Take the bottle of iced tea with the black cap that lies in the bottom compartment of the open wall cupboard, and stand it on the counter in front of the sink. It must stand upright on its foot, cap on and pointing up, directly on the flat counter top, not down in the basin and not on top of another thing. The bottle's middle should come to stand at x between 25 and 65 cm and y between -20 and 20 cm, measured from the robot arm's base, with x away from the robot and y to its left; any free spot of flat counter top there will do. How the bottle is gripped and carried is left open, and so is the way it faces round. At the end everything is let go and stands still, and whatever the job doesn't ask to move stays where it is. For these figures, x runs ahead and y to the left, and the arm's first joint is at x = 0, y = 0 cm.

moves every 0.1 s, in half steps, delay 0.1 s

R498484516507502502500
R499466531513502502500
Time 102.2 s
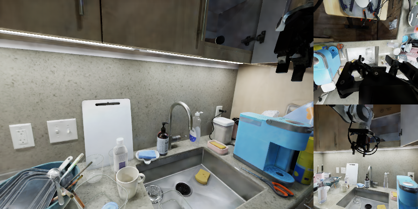C512 R590503337484598485410479462089e630438231

R497434561527506505500
R497410583537508506500
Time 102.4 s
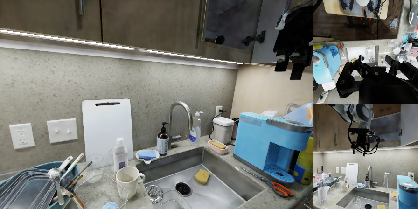C512 R590501339483598488410480462089e630438231

R496388600545510507500
R500376608548512507500
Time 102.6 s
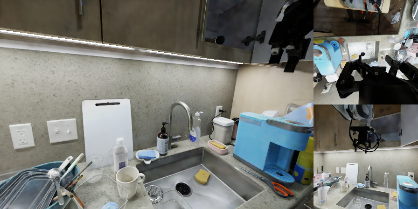C512 R589495346481598497410481461089e630438231

R503370613551514507500
R505368615551514507500
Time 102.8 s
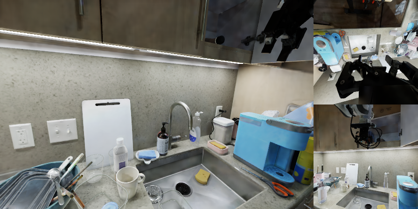C512 R588483356478597513409485461089e630438231

R505370618549514505500
R504372620549514505500
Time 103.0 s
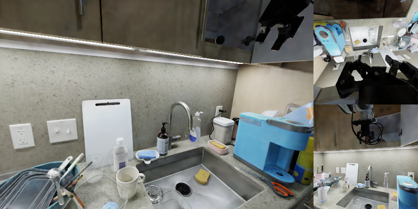C512 R588476361476594523409487462089e630438231

R500380630549514505500
R496386637549514505500
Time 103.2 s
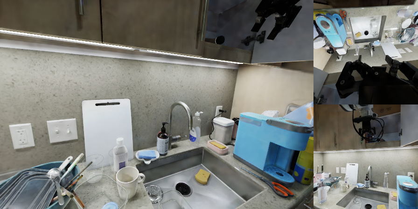C512 R587466369475590536408489463089e629438232

R490396645547514505500
R485404652545514504500
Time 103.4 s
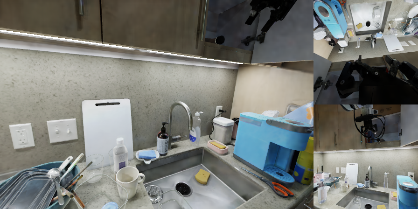C512 R586456381474582551407492464089e628438235

R480416661542514504500
R475424668542514504500
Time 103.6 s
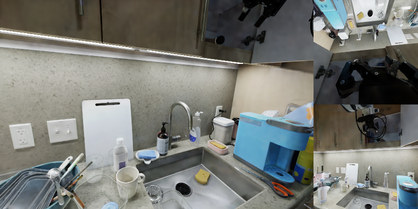C512 R584449391474575560406495466089e625439240

R469436673540512504500
R466444676537512504500
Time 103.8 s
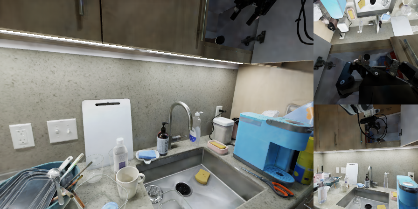C512 R583445399474570567406496468089e623439245

R467456665531510504500
R467462653528508503500
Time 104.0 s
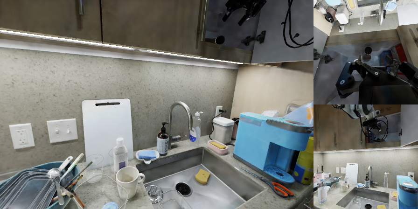C512 R579442413476562574405499470089e619441255

R475470624524508505500
R481472599518506505500
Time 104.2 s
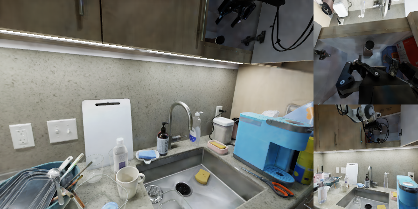C512 R577441420477559577404500471089e616443261

R490476565513504505500
R499476540507502504500
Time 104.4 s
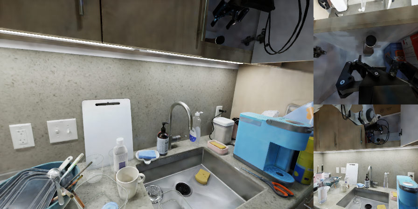C512 R575440427477556580404501472089e614446266

R502478523504502504500
R505482514
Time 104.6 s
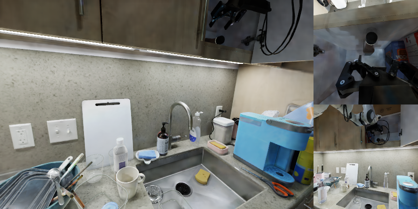C512 R575439429477554581404501472089e613447269

R504488510
R505494509
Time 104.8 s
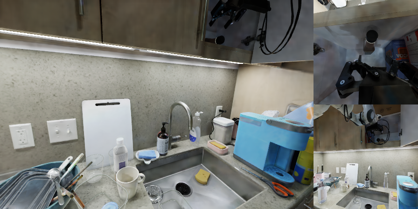C512 R575438430477554581404501472089e613447269

R504498507
R503500506
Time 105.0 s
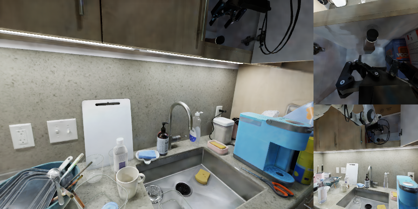C512 R575438430477553581404500473089e613448270

hold
hold
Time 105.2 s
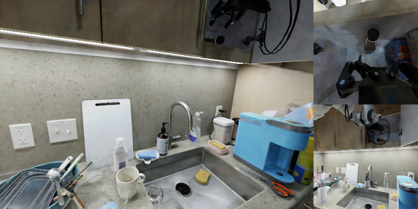C512 R576438431477553582404500473089e613448270

hold
R499500496
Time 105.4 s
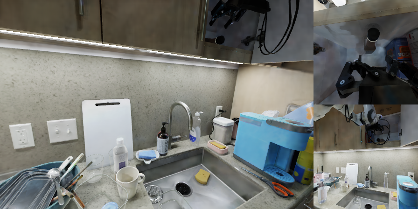C512 R575438431477553582404500473089e613448271

R499500496
R499502496
R499502496
R499502496
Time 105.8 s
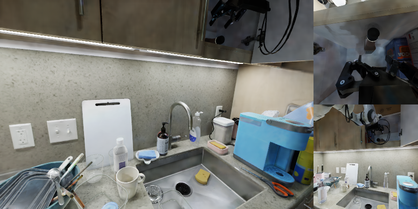C512 R575438431477553581404500473089e613448271

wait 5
R500514514
R496528534
R490548559501502499500
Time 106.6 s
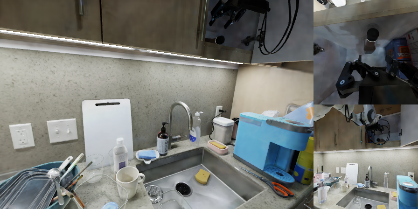C512 R575438431477554581404500473089e613448271

R485562583
R481564596
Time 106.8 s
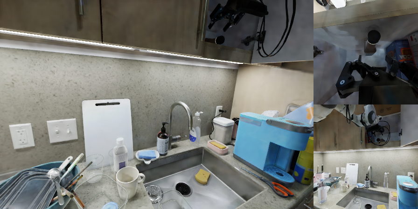C512 R575442434477555580404499473089e612449273

R478558601506502500500
R480542592508502500500
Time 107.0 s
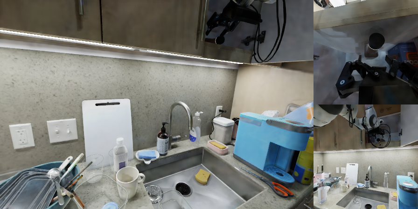C512 R574450440478557579403499474089e610454279

R481530579510500502500
R483514560510500502500
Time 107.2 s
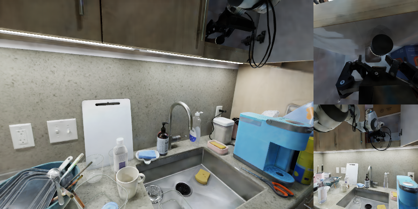C512 R573454445479557579403499474089e609458284

R485502548510500502500
R488494534508500500500
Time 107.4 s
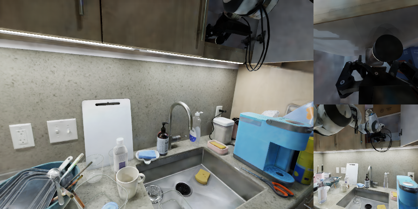C512 R573456448479556580403499475089e609460287

R488492525508500500500
R488492517507498502460
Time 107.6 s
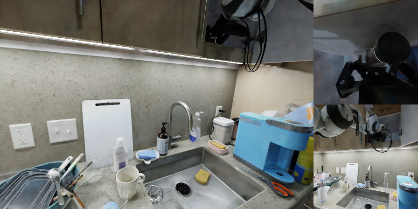C512 R572455450479555580403500475089e608462289

R488494514506498500460
R490494513506498500460
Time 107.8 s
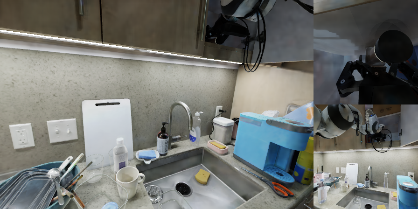C512 R572455450478555581403499475076e608462289

R491496511506498500460
R493498510504500499460
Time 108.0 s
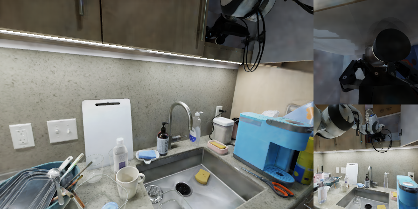C512 R572455450478555581403499474065e608462290

R496498510504500499460
R496500507504500499460
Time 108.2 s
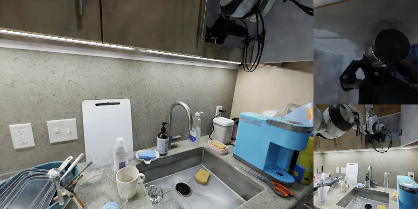C512 R571455451478554581403499474063e608463290

R497500506503500500460
hold
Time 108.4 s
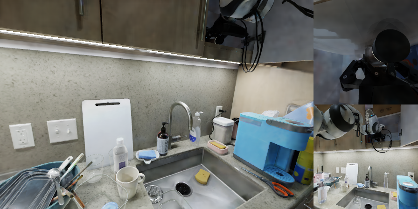C512 R571455452478553582403499474063e608464291

hold
hold
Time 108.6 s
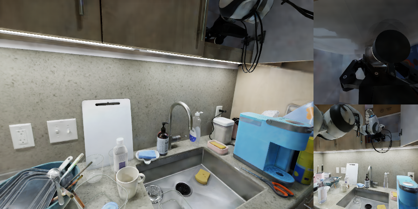C512 R571455452478553582403499474063e608464291

hold
R505486485
R508472470
R511458456
R514444445
R514446445
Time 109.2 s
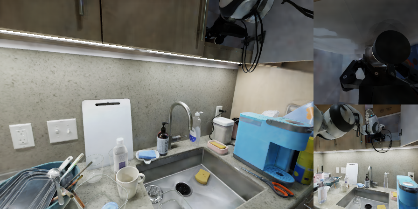C512 R571453451478553582403499474063e608463290

R512456452
R512470461
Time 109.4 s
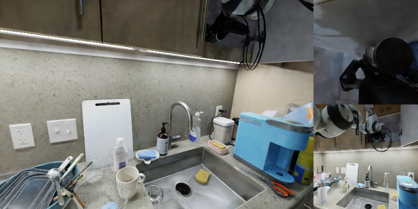C512 R572450449478552582403499474063e608461288

R511478468
R509480472
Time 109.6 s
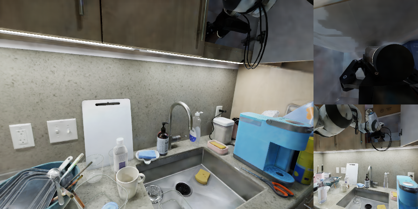C512 R572450448477553582403499474063e609460287

R510480473
R509480475
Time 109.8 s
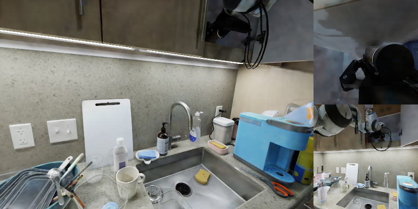C512 R572450447478553582403499474063e609459286

R508484479
R505490487
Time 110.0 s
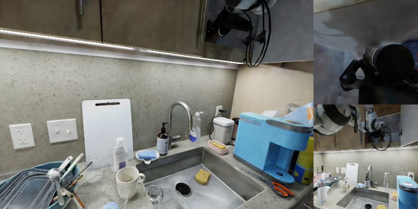C512 R573448445478553582403499474063e609458285

R503500494
R499504501
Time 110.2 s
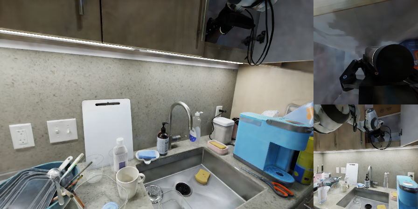C512 R573447444478553582403499474063e609457283

R498506504
R497504506
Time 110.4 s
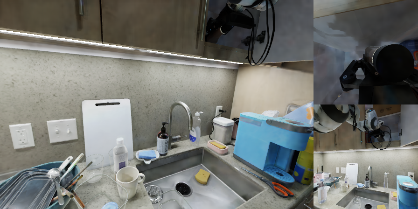C512 R573448444478554582403499474063e609456283

R498500507
R498496507
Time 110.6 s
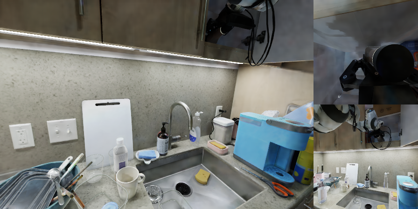C512 R573448444478554581403500474063e609456283

R500496506
R500496506
R500496506
R500496506
R505488485
R511482465
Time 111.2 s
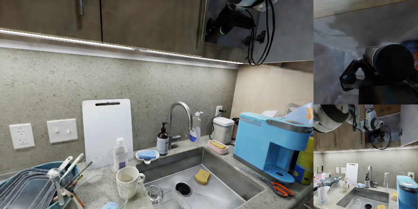C512 R573448444478553582403500474063e609456283

R523474426499500499490
R534470388
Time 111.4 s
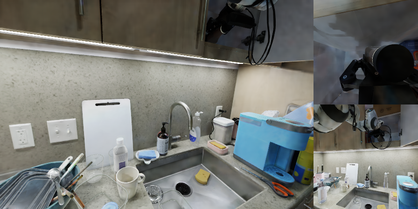C512 R574446443478553582403500474063e610456282

R546476348493498498490
R555486320489498500490
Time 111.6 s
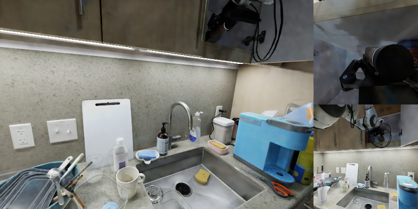C512 R577442436479554582403502475063e612450274

R559500305486498500490
R562514296484498498490
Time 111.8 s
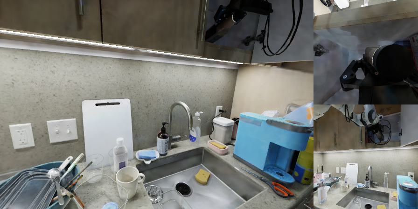C512 R581439426480555581403502474063e616445264

R560524293482498498490
R555528295482498498490
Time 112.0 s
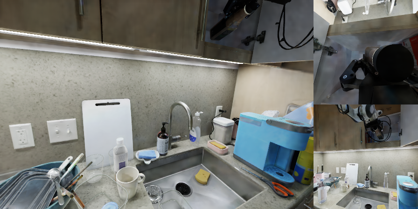C512 R585438416481558579403503474063e619442255

R550542297479496498490
R543554301477496497490
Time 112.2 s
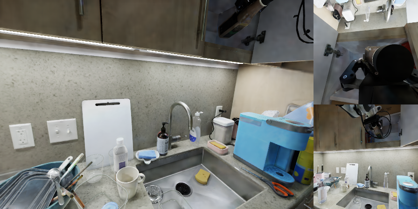C512 R591438404481561577404503474063e624439244

R532588317472496497490
R523614334468496492490
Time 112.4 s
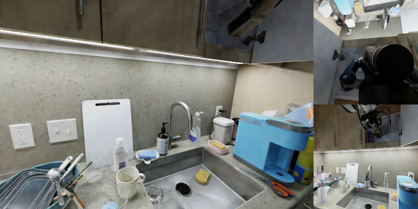C512 R596442388481568571404503472063e629439231

R510644366465496489490
R502662393462498486490
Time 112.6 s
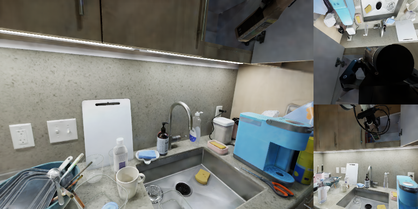C512 R597448380482573566404502471063e632439226

R495672419462498486490
R491676436461498485490
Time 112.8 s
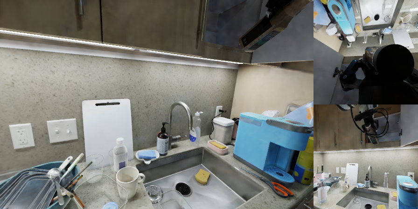C512 R598459373484580558405503469063e633440222

R491674445461498485490
R493672446461498485490
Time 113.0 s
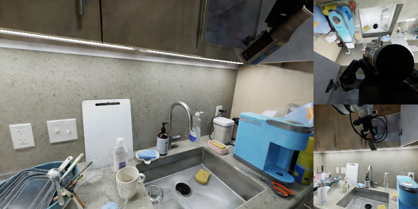C512 R597473368486586548405503468063e633440222

R493668452461498485490
R493668452462498484490
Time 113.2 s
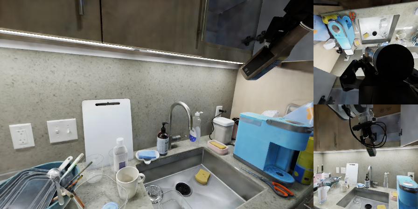C512 R597485365489592539406503467063e633439223

R491666453462498484490
R491666453461496482490
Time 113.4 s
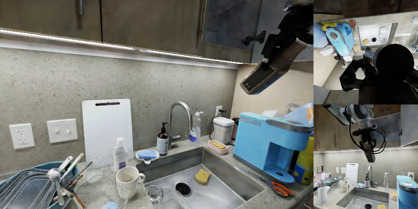C512 R597501361493596527406503466063e631439227

R493666452459496484490
R493666452459496484490
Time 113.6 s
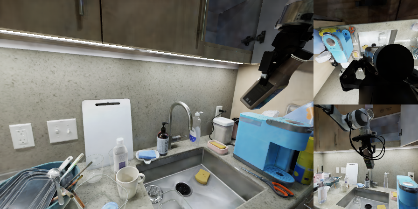C512 R597514358497599517406503465063e629438231

R493666452459496484490
R491666450459496484490
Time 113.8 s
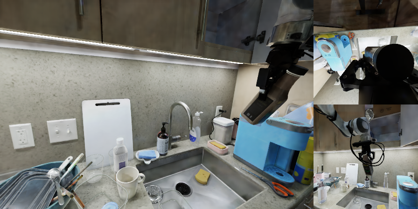C512 R597523356500600509407503464063e627438235

R490666449457494483490
R491664447457494483490
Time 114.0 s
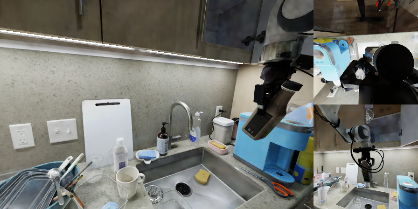C512 R596539352505600496407503463063e623439243

R491664447455494485490
R491662447455494485490
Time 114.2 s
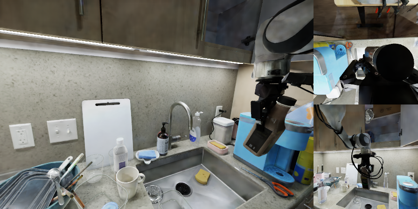C512 R596548350508599488408503462063e621440249

R490662452459496486490
R485662459462496489490
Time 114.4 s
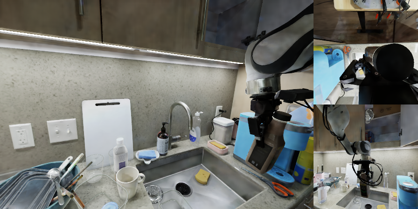C512 R597561347513597479408504460063e617442257

R485650470472498494490
R486640480480500497490
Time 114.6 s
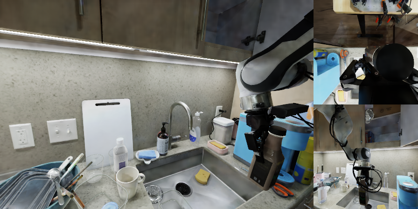C512 R596576343518593469409503458063e612447267

R486616488490500501490
R487594490494500503490
